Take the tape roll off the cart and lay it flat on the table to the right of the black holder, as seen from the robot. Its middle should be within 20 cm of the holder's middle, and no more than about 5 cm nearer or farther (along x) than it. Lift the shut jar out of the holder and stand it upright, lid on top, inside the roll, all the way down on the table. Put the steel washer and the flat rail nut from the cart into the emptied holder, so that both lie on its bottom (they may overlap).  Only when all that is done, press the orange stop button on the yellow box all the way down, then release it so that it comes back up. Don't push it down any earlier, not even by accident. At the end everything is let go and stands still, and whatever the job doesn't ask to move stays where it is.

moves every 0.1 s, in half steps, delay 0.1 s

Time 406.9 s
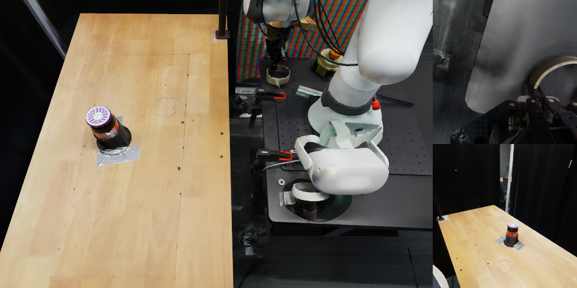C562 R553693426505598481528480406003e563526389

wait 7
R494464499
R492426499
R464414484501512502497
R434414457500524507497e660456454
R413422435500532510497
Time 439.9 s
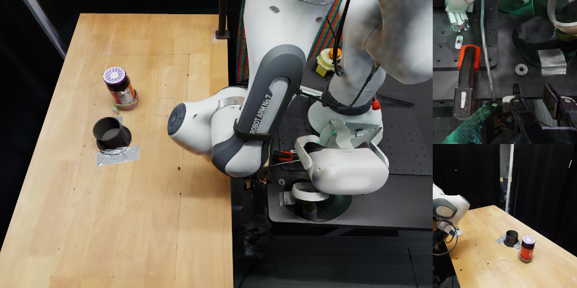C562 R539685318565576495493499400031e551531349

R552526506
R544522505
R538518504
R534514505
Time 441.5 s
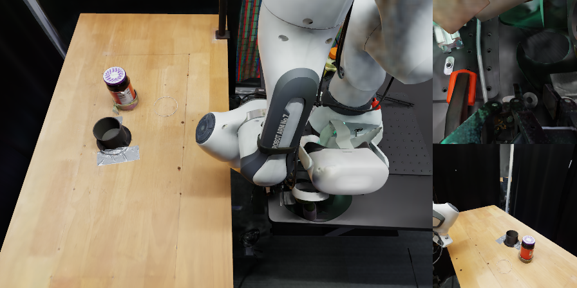C562 R552692318565576495493500400031e549533346

R498496501
R498496501
R497494500
R498494501
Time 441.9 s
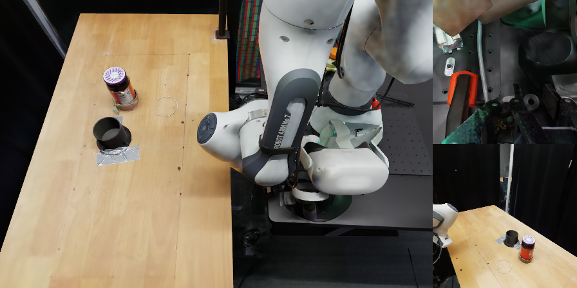C562 R552693319565576496493500400031e549533346

R498496501
hold
hold
hold
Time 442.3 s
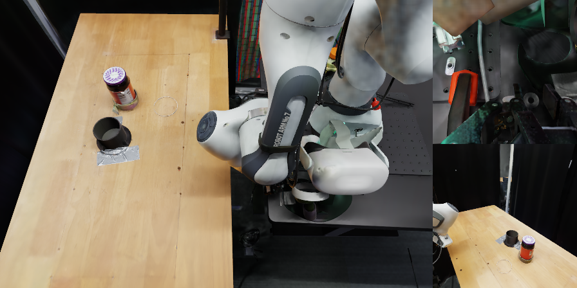C562 R552692319564577495493500400031e550532347

hold
R502504499
R502508499
R502512499
R499516498
R499516498
R499516498
R499514498
R499514498
R499512498
R498510497
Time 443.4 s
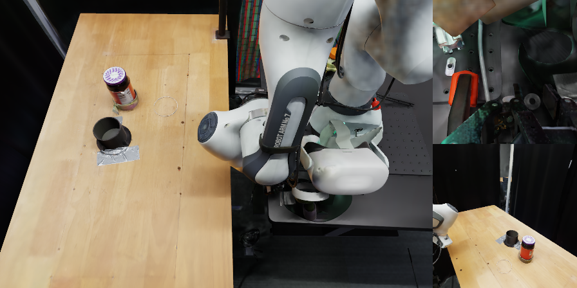C562 R552693319564577495492500400031e549533347

R500500500
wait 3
R499498498499510498500
R498498497499518496500
R498496497498528494500
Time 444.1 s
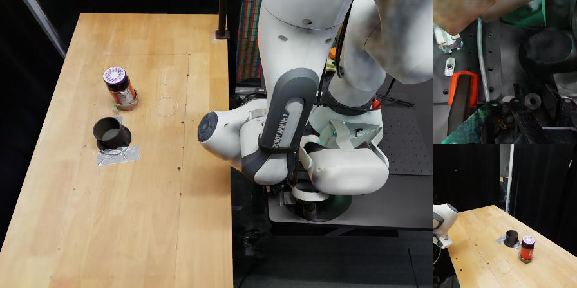C562 R552693319564576494490500400031e549533347

R498494497498534491500
R499494498498532491500
R500492500497528492500
R503492500498516494500
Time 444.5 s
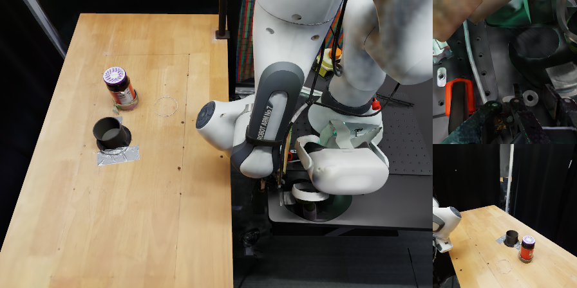C562 R551693318564575483474501404031e548533349

R504492499498508497500
R506492498
R506492498
R504492499
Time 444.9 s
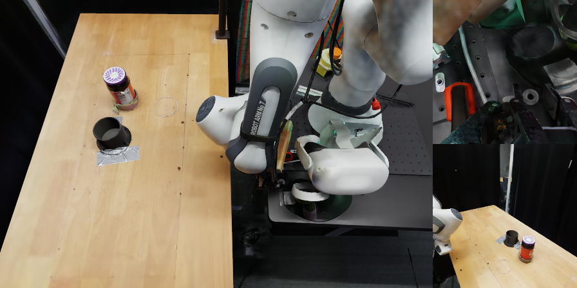C562 R551693318564574479468501405031e547533350

R504492499
R504492499
R504492499
R503492500
R501494502
R500494500
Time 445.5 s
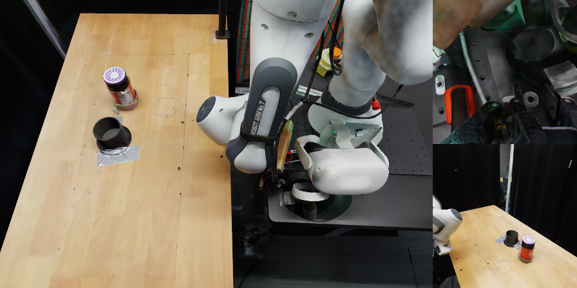C562 R552693318565573479468501405031e547533350

R498496501
R498496501
hold
hold
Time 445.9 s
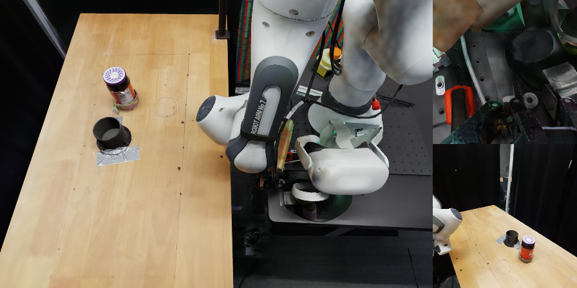C562 R552692318565573479469500405031e548533350

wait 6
R500504500
R501508502
R500512503
R500516503
R500516503
R498516501
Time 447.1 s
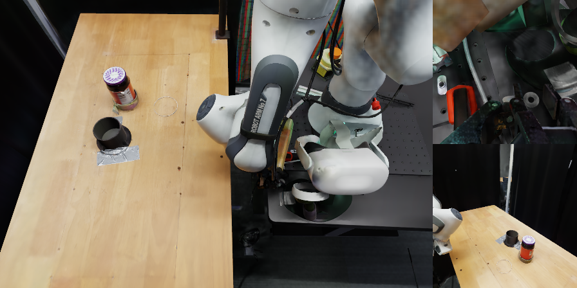C562 R552692318565573479469500405031e548533350

R498514501
R497514500
R497514500
R497514500
R497512500
R494512499
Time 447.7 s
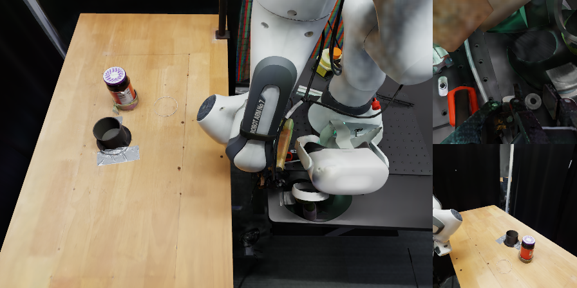C562 R552693319565573479469500405031e547533350

R493508498
R492506496
R495502496
R498500497
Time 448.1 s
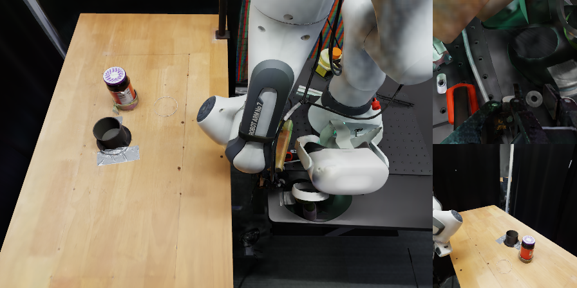C562 R552694319565573479469500405031e546534350

hold
hold
hold
R499500498500500497469
R499500498500500497468
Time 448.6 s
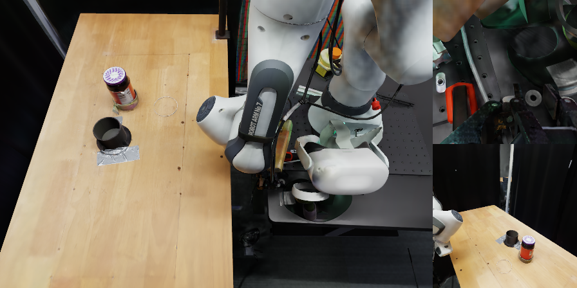C562 R551694319565573479469500405030e546534350

R500500500500500497471
R504502502502500499481
R504502502502500499482
R504502502502500499482
R504502502
R504502502
R504502502
R504502502
R504502502
R504502502
R504502502
R504502502
R504502502
R504502502
R504502502
R504502502
R490480507
R477460512
R442432523
